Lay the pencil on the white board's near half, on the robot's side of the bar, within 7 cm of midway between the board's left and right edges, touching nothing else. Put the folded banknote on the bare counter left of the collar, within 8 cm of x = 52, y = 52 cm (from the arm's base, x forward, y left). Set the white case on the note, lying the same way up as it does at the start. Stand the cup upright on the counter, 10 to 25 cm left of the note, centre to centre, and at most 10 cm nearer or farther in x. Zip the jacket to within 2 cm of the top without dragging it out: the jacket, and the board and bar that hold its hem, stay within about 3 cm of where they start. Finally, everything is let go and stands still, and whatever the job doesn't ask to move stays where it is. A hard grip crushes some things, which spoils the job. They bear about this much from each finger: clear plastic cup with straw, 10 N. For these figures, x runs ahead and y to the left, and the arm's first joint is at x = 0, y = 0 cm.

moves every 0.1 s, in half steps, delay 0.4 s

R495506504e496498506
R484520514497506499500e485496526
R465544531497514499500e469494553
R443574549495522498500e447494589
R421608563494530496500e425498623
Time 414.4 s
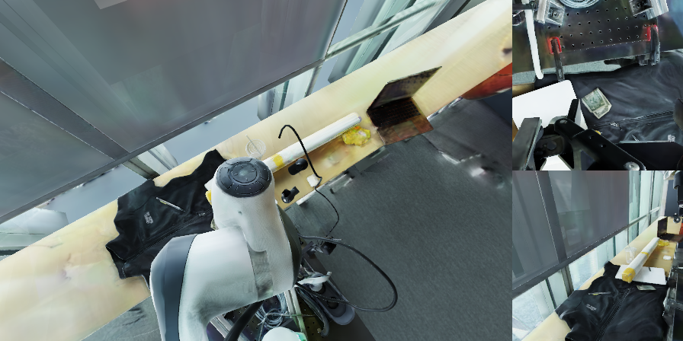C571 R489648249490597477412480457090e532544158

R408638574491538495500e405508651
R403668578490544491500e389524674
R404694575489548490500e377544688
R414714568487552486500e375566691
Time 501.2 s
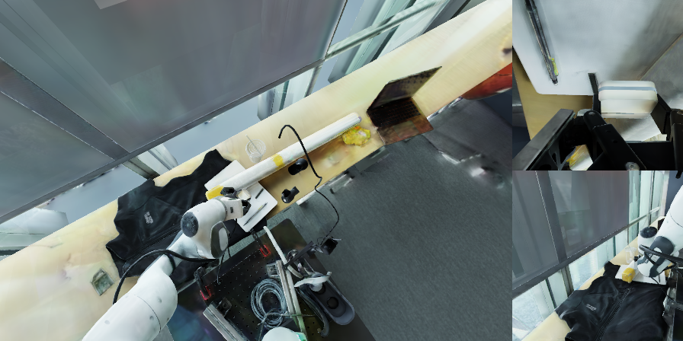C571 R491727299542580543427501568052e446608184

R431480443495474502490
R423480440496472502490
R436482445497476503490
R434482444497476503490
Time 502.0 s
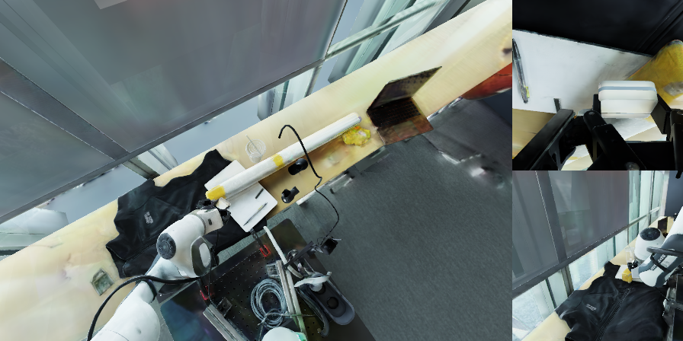C571 R468726289530582548414502551052e446601173

R437482441496474502490
R429484438496472502490
R441484445496474502490
R439486442496474502490
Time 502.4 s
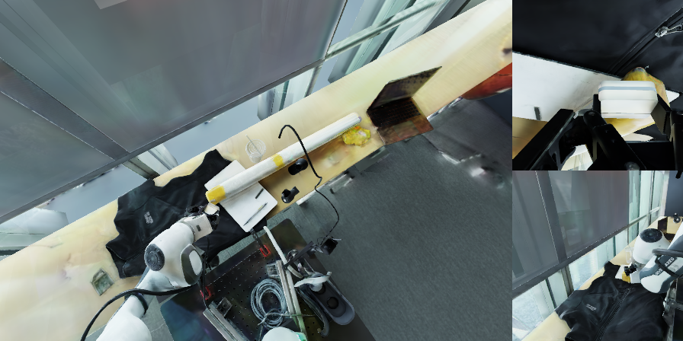C571 R456725283524583550409501542052e446599168

R435486441495474502490
R427486438495472504490
R439486446497476503490
R435486446497470503490e514468483
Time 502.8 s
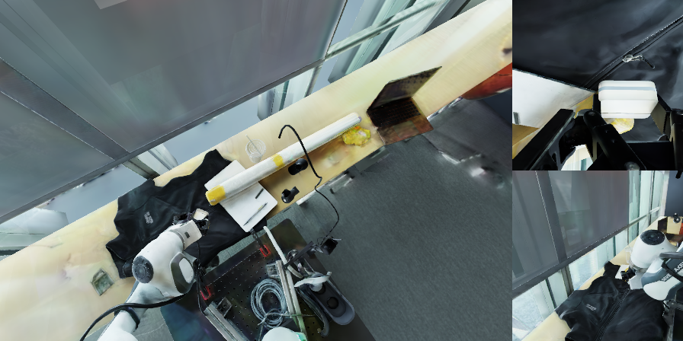C571 R444725277518584551405501531052e447597163

R429488444499466503490
R421488441499462503490
R417490436500460504490
R417490436502458504490
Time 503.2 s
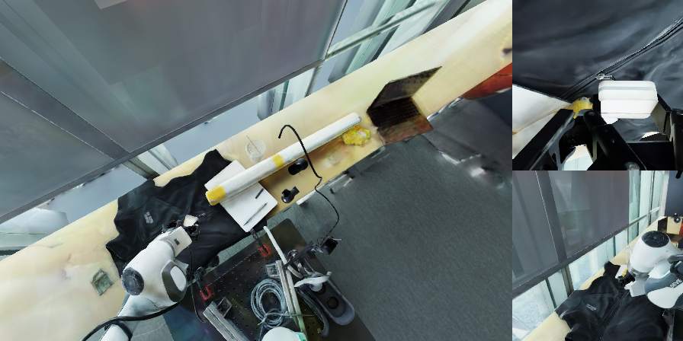C571 R435724271512585551402501522052e448595160

R420488437502458504490
R421488439501458502490
R419488440501458502490
R420488443499458503490
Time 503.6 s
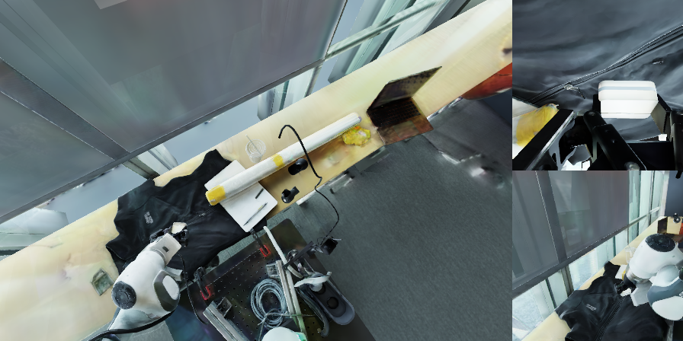C571 R423725264503585553400501504052e449593158

R419490442499458503490
R419490442501458502490
R421488441501458502490
R420490437501456502490
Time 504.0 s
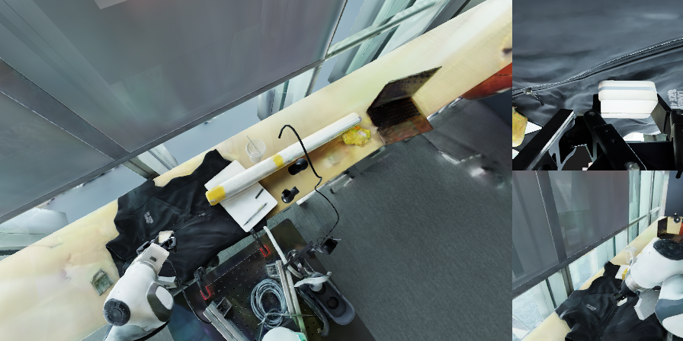C571 R411725255492584553401500485052e450592158

R421492434501456502490
R424492437503458501490
R424492437503458503490
R421492434503456503490
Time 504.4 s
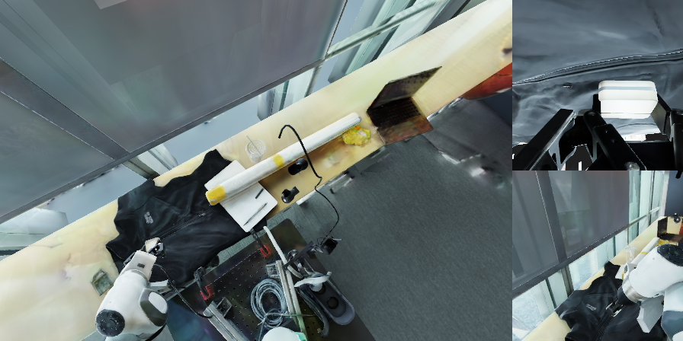C571 R398726248481584550406500466052e450590161

R423494434503456503490
R423494435503456501490
R422494436503456501490
R422494438503458503490
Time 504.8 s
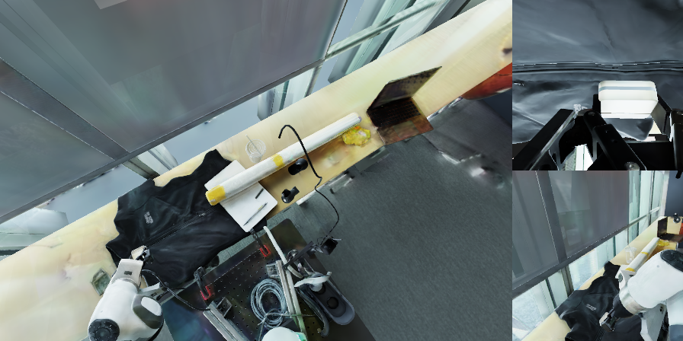C571 R385726238470584546416499446052e450590164

R422496438503452503490
R424498437504446505490
R428504440504448505490
R433506447504452505490
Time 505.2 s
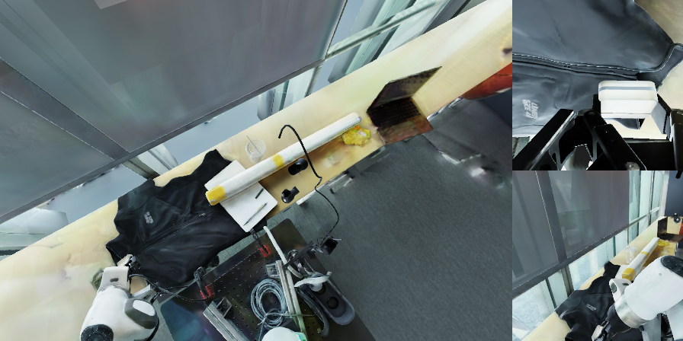C571 R374727230463584540426499432052e450591167

R430514446503462503490
R428522442503470503490
R433528442503478503490
R445530445503482501490
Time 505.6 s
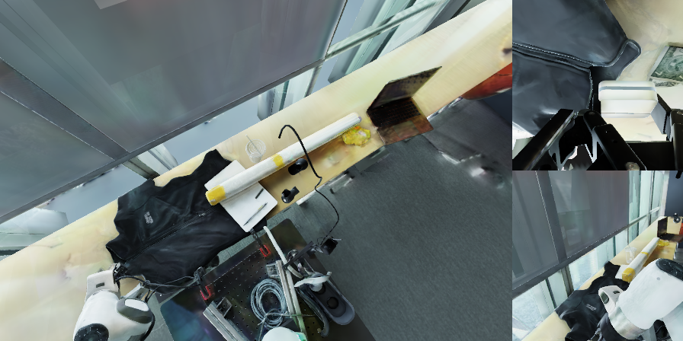C571 R362727222453583529447499415052e449592174

R456532454502484499490
R463530460501486497490
R469528465501488497490
R473524468501488497490
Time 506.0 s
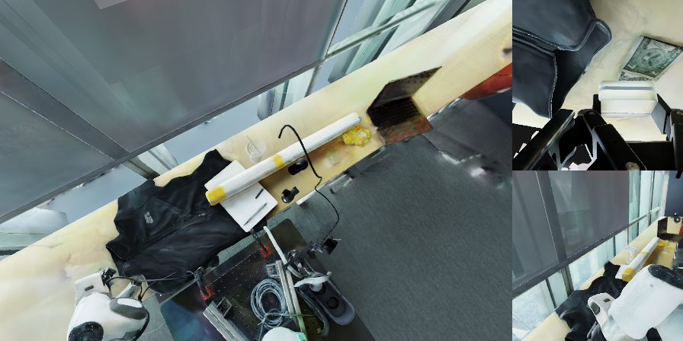C571 R354728217448582524455498411052e448595176

R477522468501490497490
R479520468501490497490
R481520467501490497490
R483520466501490497490
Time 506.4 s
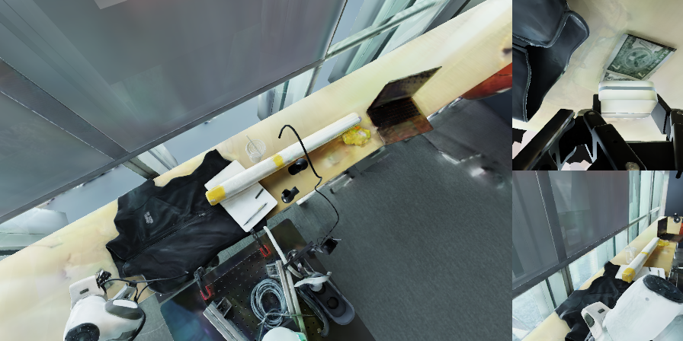C571 R349731214447582523459499409052e447599176

R485518467501490497490
R492516471501490497490
R495514474501492497490
R498512475501492497490
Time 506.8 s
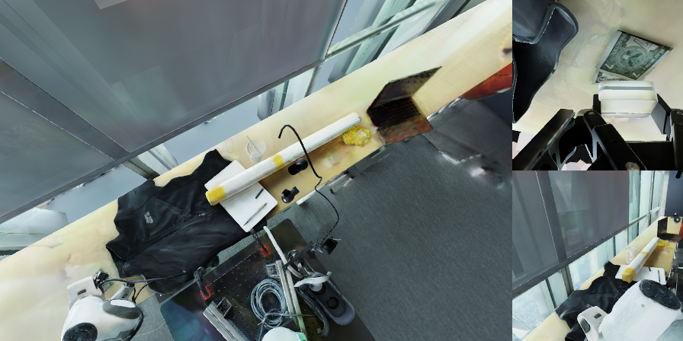C571 R346732213447582522460499408052e446601176

R498510477501494497490
R498508477501494497490
R499508478
R500506485
